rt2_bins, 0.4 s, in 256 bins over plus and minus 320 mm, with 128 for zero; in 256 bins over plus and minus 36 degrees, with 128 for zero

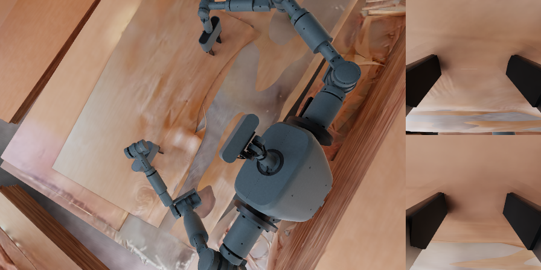R 529 -431 19, -25 -2 -97, 7 -100 1, 72. L 453 265 18, -25 -1 -97, 6 -100 0, 88. Camera 270 90 1455, 3 -5 -100, -83 -55 0

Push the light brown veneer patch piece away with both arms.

0 133 129 136 128 128 128 47 133 129 137 128 128 128 1
